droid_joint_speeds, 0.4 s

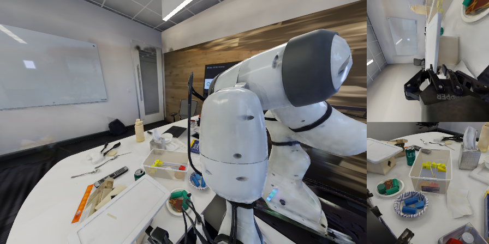R joints 58 53 21 -126 -117 89 78, 298 455 146, 97 14 -21, -21 -3 -98, 35. Camera 81 547 649, 63 -70 -34, -74 -68 3

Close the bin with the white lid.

[-0.08, 0.08, -0.12, 0.14, -0.16, 0.12, -0.04, 0.60]
